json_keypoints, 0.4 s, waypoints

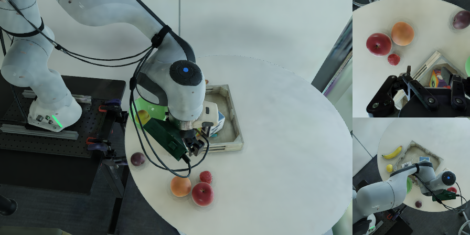R 535 -196 150, 0 3 -100, -76 65 1, 68. Camera 558 -606 872, -7 58 -81, 99 11 0
{"arm": {"points": [534.6, -199.3, 270.1, 568.7, -224.4, 149.6, 501.7, -167.6, 150.8]}}

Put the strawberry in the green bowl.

{"arm": {"points": [623.8, -241.7, 173.5, 661.5, -264.0, 53.4, 584.8, -220.4, 53.6]}}
